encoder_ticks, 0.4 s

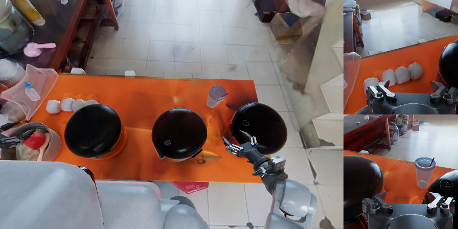R joints 43 -56 -66 123 56 -33 -51, 297 -457 260, 77 31 -56, 35 -94 -3, 89. L joints 134 -48 -113 -122 -51 35 49, 298 459 267, 76 -29 -59, -37 -93 -2, 89. Camera 107 -175 931, 38 -1 -92, 3 -100 2
2533,1416,1295,3446,2688,1676,1471,89,3575,1502,757,657,1465,2444,2604,89

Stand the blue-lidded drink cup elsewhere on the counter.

2548,1444,1266,3455,2723,1679,1554,89,3575,1502,757,657,1465,2444,2604,89
